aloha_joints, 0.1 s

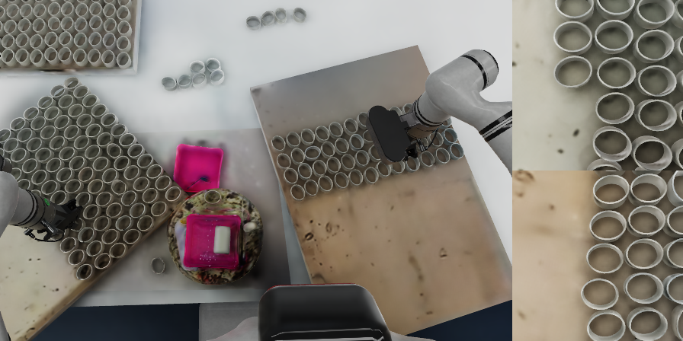R joints 54 88 -114 -60 -116 -90 102, 390 -236 70, 0 1 -100, 96 26 0, 0. L joints -11 -81 83 88 127 101 -229, 255 426 68, 0 0 -100, 68 -74 0, 0. Camera 125 62 973, 24 -1 -97, -4 -100 0
[-0.183, -1.415, 1.444, 1.535, 2.210, 1.764, -3.994, 0.00, 0.948, 1.533, -1.998, -1.055, -2.031, -1.566, 1.783, 0.00]

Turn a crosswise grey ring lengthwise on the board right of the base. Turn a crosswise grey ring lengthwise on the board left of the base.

[-0.183, -1.433, 1.459, 1.509, 2.227, 1.733, -3.980, 0.00, 0.938, 1.554, -2.010, -1.037, -2.045, -1.539, 1.778, 0.00]
